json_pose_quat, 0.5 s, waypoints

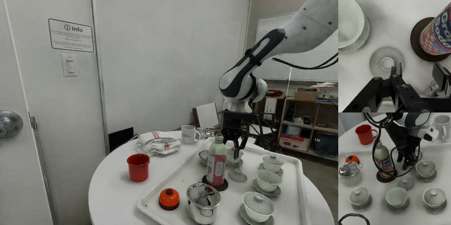R 618 -19 91, -16 39 -91, 85 52 8, 45. Camera 425 611 435, 61 -75 -26, -77 -64 2
{"arm": {"position": [0.618, -0.019, 0.091], "rotation": [0.167, -0.472, -0.855, -0.138], "gripper": 0.045}}

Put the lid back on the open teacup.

{"arm": {"position": [0.575, -0.029, 0.052], "rotation": [-0.003, -0.382, -0.924, 0.001], "gripper": 0.046}}
